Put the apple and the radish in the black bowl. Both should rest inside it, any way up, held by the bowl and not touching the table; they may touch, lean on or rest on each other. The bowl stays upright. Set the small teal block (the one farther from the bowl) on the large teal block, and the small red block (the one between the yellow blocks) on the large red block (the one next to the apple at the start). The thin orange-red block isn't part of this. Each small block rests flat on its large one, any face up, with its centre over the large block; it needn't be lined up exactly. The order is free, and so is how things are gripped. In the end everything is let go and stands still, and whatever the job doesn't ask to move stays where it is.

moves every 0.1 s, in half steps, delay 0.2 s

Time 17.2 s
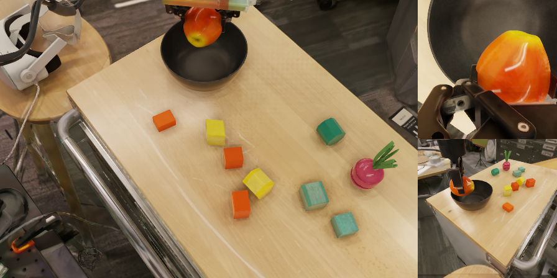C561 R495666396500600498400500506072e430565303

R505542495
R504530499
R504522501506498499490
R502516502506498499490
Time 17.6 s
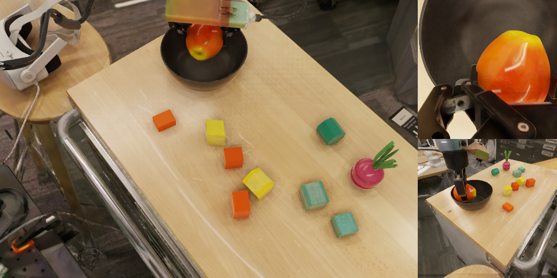C561 R496674395500600497400500507072e431566305

R502512502506498501490
R502508500506498501517
R500506502506498501517
R500506502506496501517
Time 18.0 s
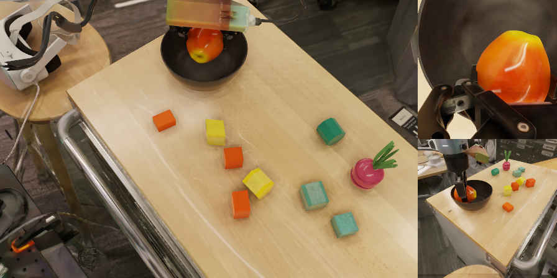C561 R496675395500600497400500507072e431567305

R500506502506496501510
R498506500
R496504501
R492502501
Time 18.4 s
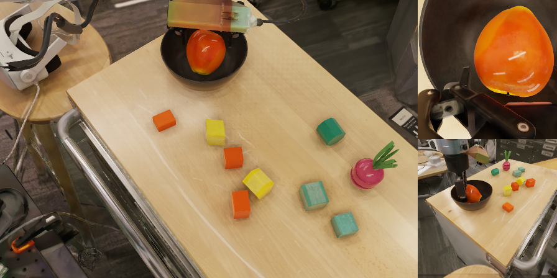C561 R497676395501600498400501506088e431567305

R492498501
R494496501
R496494499
R498494498
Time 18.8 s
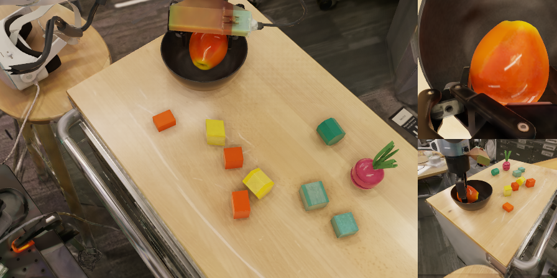C561 R497677395500600500400500505088e432567305

R497494496
R499472492
R500448486498498500500
R506422457498494500500
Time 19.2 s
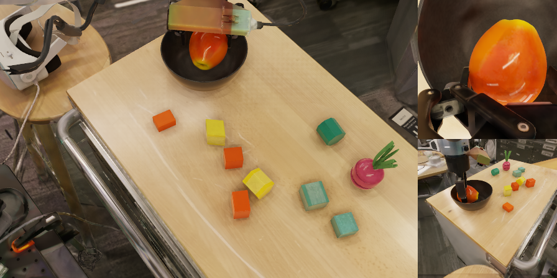C561 R497676396500600500400500505088e431566304

R510404426496492501500
R514416401496492501500
R516434387494492501500
R514454383494492499500
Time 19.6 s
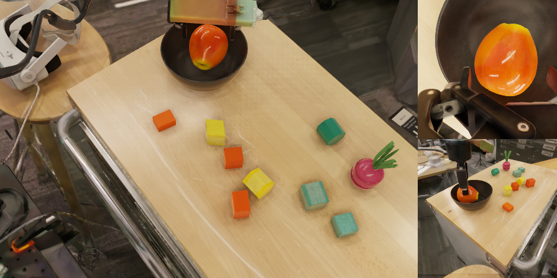C561 R498666392500600502400500503088e430562299

R514474383492492499472
R514486383492492497472
R516492385493492497475
R518498386493492497485
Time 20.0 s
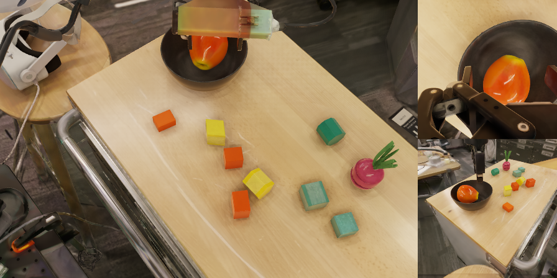C561 R501659377499600503400499499080e427555289

R523500390495492497495
R525502391497492494500
R525510393497492494500
R526514395497492494500
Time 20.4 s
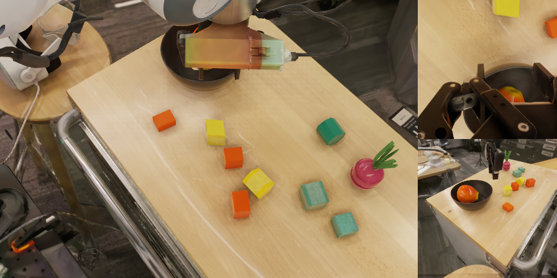C561 R503659362497600501400497496059e425551282

R524518398497492494500
R520512426497494494500
R517514437497494494500
R517516447497494494500
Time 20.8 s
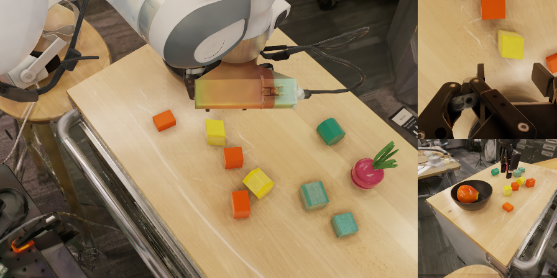C561 R506661347497600501400497493059e423549275

R519518449495494495500
R519518451495494495500
R520512459495496495500
R520512469497496494500
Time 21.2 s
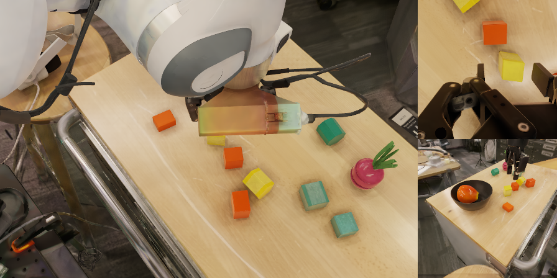C561 R506664340497600502400498491059e422548273

R517510477497496494500
R518510481497498494500
R516512482497498494500
R518512481497498494500
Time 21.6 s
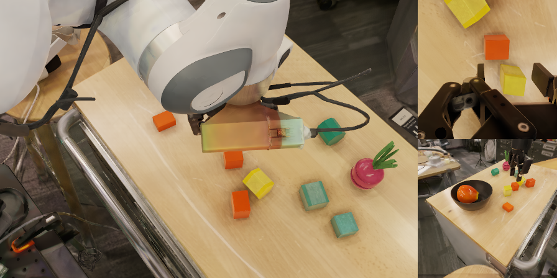C561 R507667336498600501401498489059e423548272

R518512481495498497500
R518508485495498497500
R519504489
R521502493497498494500
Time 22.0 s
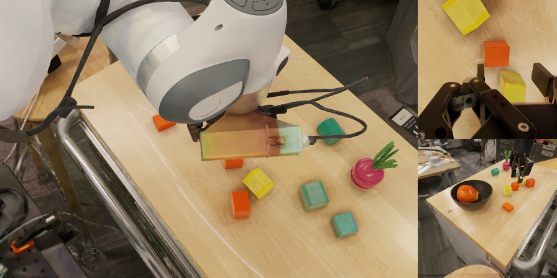C561 R507669335498600501401498489059e423548272

R521500493497498494500
R519500493
R519500493
R518500495
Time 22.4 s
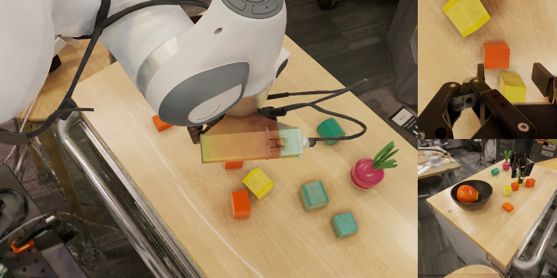C561 R507670334498600502401499488059e423548272

R512500498
R508500503
R505500505
R503500506
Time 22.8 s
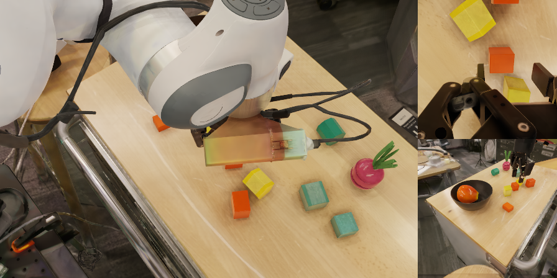C561 R508669333500600501401500488059e423548272

R503500506
R503502504
hold
hold
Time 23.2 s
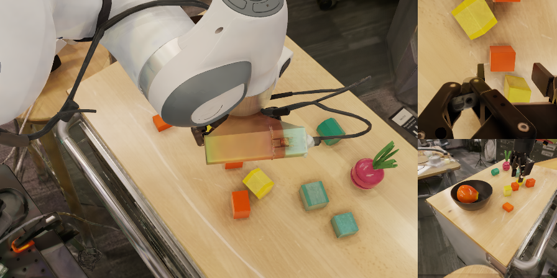C561 R509669333500600501401501487059e423548272

hold
hold
hold
hold
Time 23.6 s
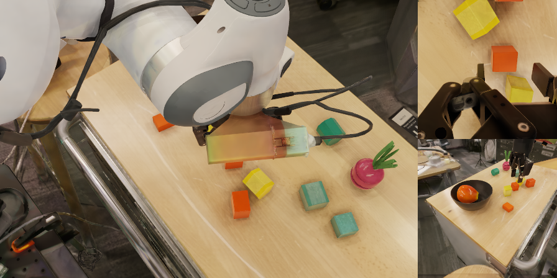C561 R509670334500600500401500487059e423548272

R498520498
R500540498
R500554498
R500562500
R498554500
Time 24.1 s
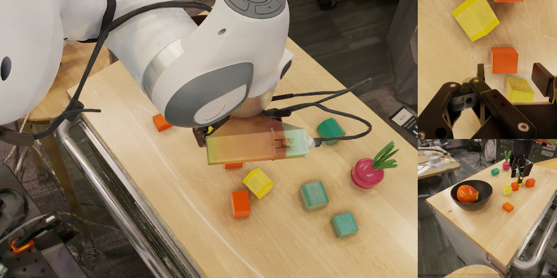C561 R509672333500600499401500487059e424548273

R496542501
R496526503
R494514503
R494506503504500501460
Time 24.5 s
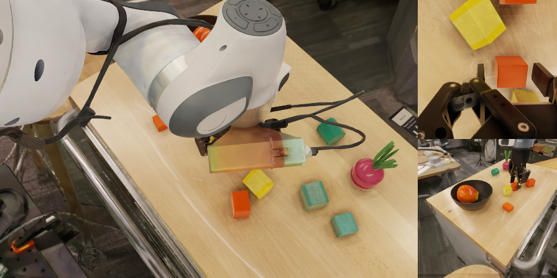C561 R510679333500600498401500487059e427550277

R494502503506500501460
R494502503506500501460
R494502503506500501460
R494502501504500501463
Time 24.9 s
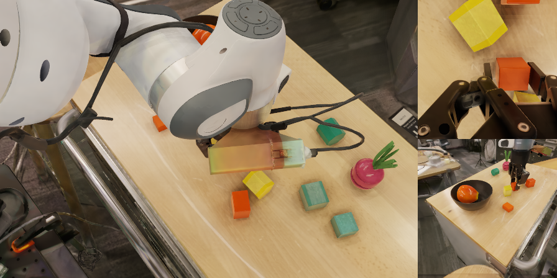C561 R510680333500600498401500487041e428551277

R492504499504498501468
R492504499502498502468
R492504499502498502468
R492504497
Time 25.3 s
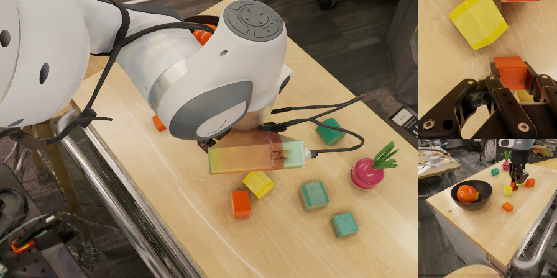C561 R510680334500600499401500488032e428551277

R492504497
R494504499
R494504499
R493480497
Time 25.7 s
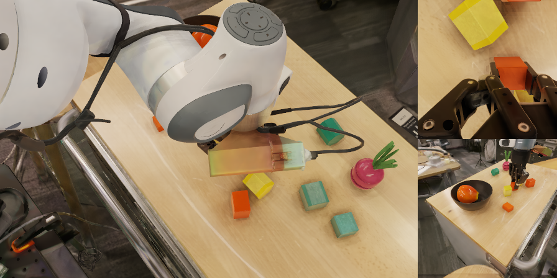C561 R510680334500600501401500487032e427550277

R495454497
R498416486
R503376475
R511374450
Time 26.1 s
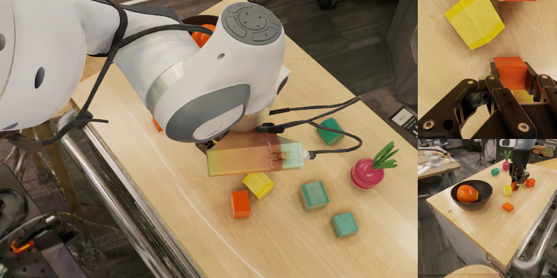C561 R509679334500600501401500487032e426550276

R518386427
R520412414
R518450413495498497490
R513478421493498497490
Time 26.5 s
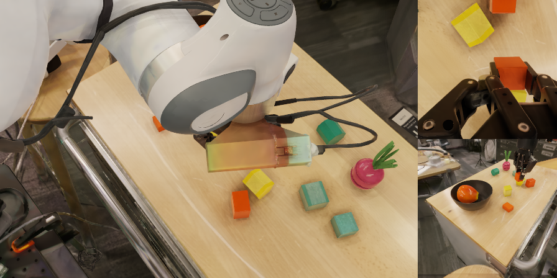C561 R509666329499600502401499488032e421547269

R511492432494498499490
R512496444493498497490
R516492457
R517490465497500494490
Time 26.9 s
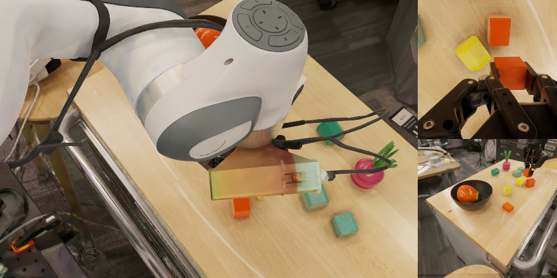C561 R509664319498600502401498487032e418545264

R518490473497500494490
R521492475497500494490
R521492477497500494490
R523494477499498492490
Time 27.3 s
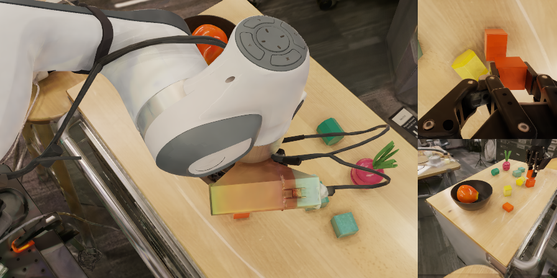C561 R509666315497600501401497488032e418545263

R525494478499498492490
R523490481499498492490
R522486485497500494490
R523482489497500494490
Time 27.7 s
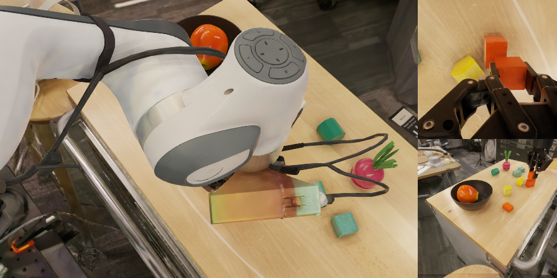C561 R509668313497600501401497487032e419545263

R523480491497500494490
R523480491497500494490
R523480491497500494490
R521482493497500494490
R518484497
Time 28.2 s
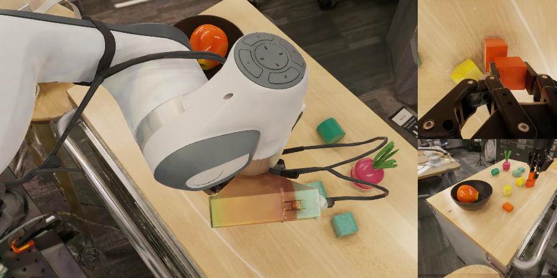C561 R509668312497600501401497487032e419545263

R508490503
R503496504
R499500504
R496502501
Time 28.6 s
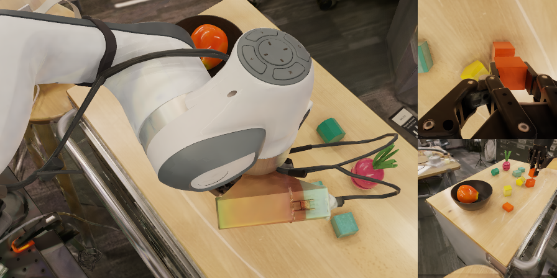C561 R512666311500600500401500486032e418545262

hold
hold
hold
hold
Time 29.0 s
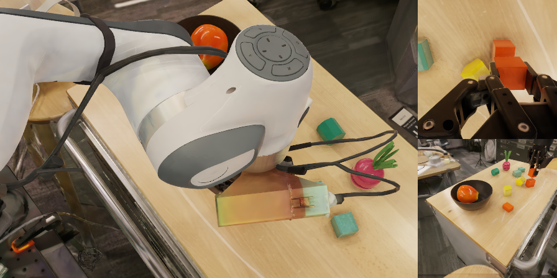C561 R512666311500600500401500487032e418545262

hold
hold
hold
hold
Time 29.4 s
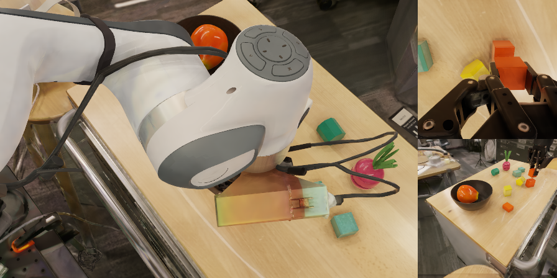C561 R512666311500600500401500487032e418545262

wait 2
R502512502
R502522502
R503528504
R505530505
R507526507
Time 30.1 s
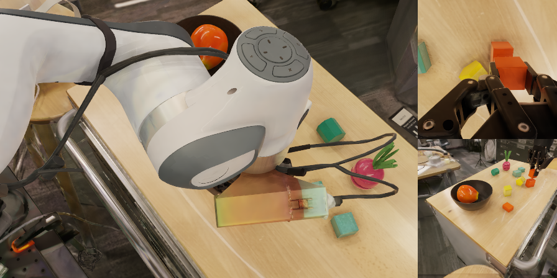C561 R511667311499600499401499487032e419545263

R509522509
R509516509505500495490
R509512509505500495490
R507508509506500497523
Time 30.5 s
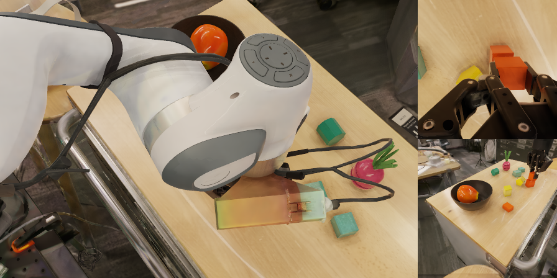C561 R511670310498600498401498487032e420546264

R507508509506500497523
R507508509506500497523
R507506509506500497516
R503506508504500497507
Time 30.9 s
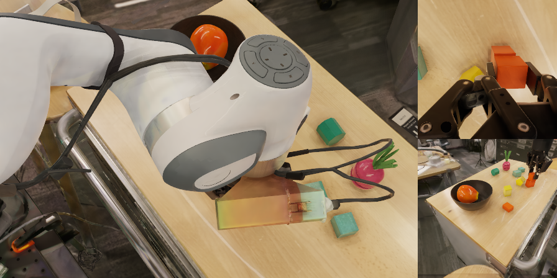C561 R512670310499600498401498487044e421546264

R501506506
R499504504
hold
hold
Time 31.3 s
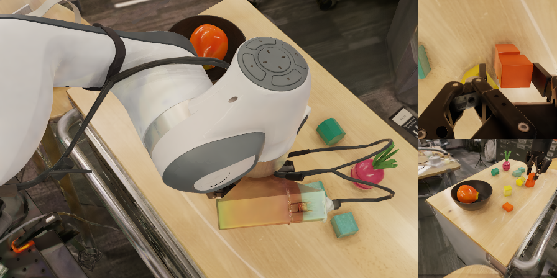C561 R513671311500600499401500488056e421546265

hold
hold
hold
R500474500
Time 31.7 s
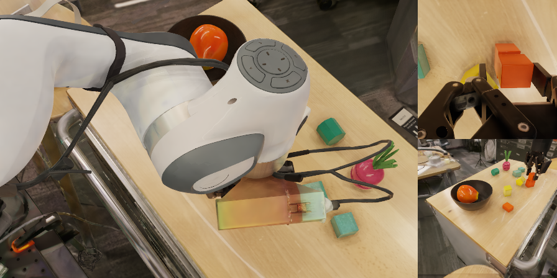C561 R512671311500600499401500488056e421546265

R500450500
R516414496500498500500
R527386490500494502500
R552398483498494502506
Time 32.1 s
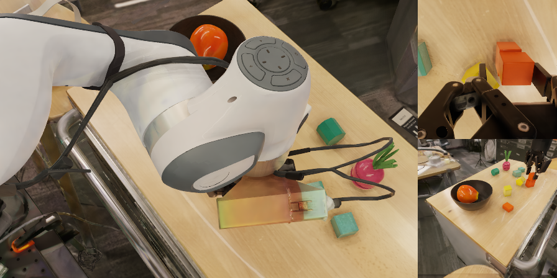C561 R513669312501600500401501487056e420546264

R575426471498492502506
R584458466496494503500
R590490467495494505500
R597512472495494507500
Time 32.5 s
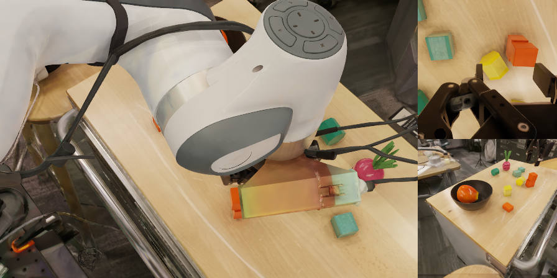C561 R520656311502600502401503484062e419545262

R598524476493494507500
R600532478493494507500
R600536478493494507500
R594536481495494507500
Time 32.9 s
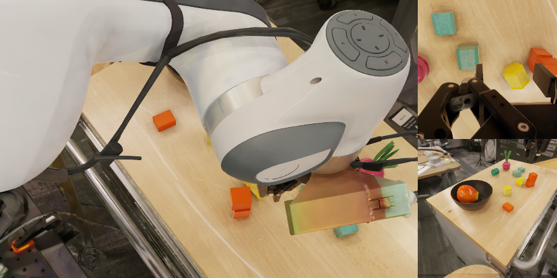C561 R533656307502600502402503481062e426548267

R584536482495494507500
R572534484497496507500
R559530486497496505500
R549524489497498505500
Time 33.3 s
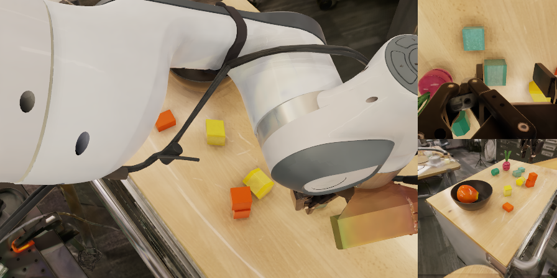C561 R545662305502600501403502477062e436553273

R535516491497498505500
R527514494
R522512495
R518514495
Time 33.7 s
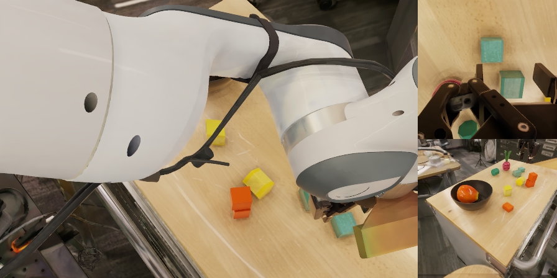C561 R552666304502600501403502476062e442557276

R517514494
R515516494499498506500
R515516494
R514510496
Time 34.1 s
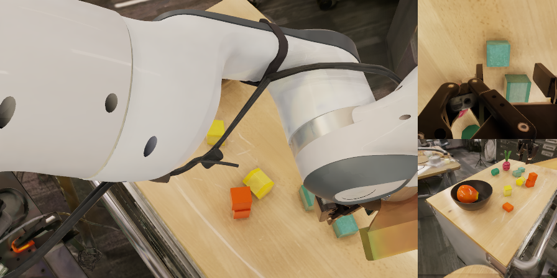C561 R554668303502600500403502475062e444559277

R510506497
R506502499
hold
hold
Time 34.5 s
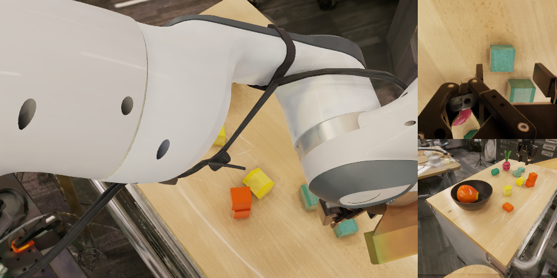C561 R555670303501600500403501475062e446560278

hold
hold
hold
hold
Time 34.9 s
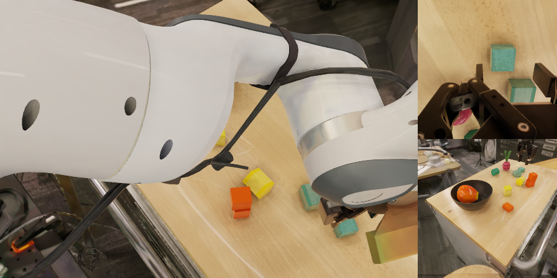C561 R555670303500600500403500475062e446560278

hold
hold
hold
hold
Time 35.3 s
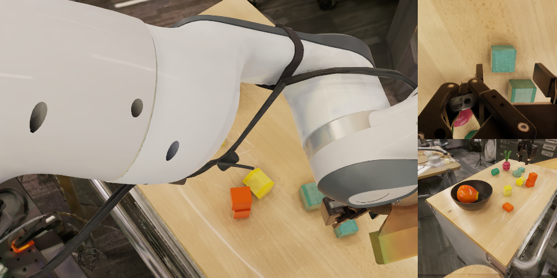C561 R555670303499600500403499475062e447561278

hold
R500520500
R500542500
R500556500
R502564500
R504554499
R504542499
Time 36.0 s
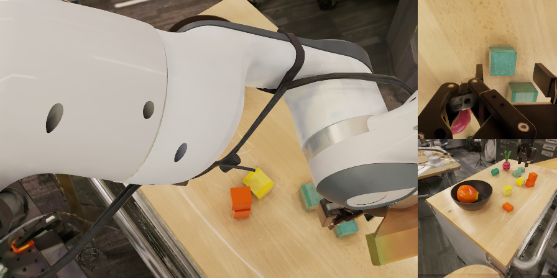C561 R555674303497600500403497475062e449563279

R504526499
R504512499501500494500
R504506499501500494460
R502502500501500494460
